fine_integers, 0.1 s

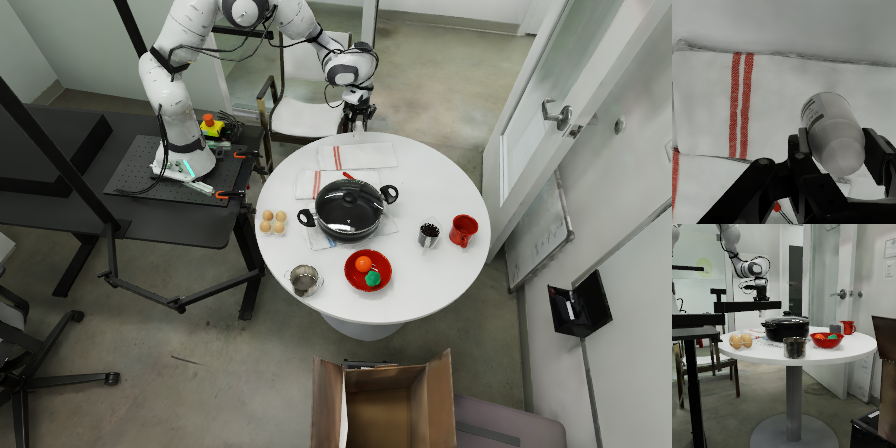R 584 278 145, 0 1 -100, 95 30 0, 37. Camera 607 -929 1171, -5 57 -82, 99 10 1
58364,27835,14513,-18475,-25273,-126,3716

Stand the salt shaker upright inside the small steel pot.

58544,27657,14401,-18459,-25419,32,0
